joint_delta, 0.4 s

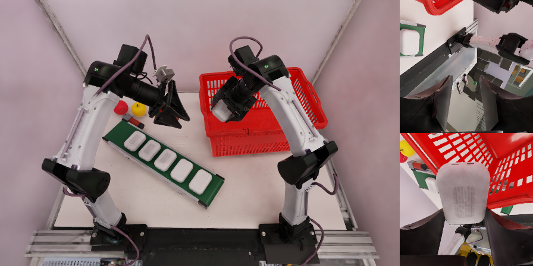R joints 28 111 135 -88 -5 66, 336 -72 301, 34 28 -90, -52 -74 -43, 60. L joints -22 101 126 -84 48 -33, 254 54 375, 4 -81 -58, -7 -59 81, 42. Camera -140 -8 872, 56 2 -83, 0 -100 -2

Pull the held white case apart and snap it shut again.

R562422459529440412458 L495511492521515464499
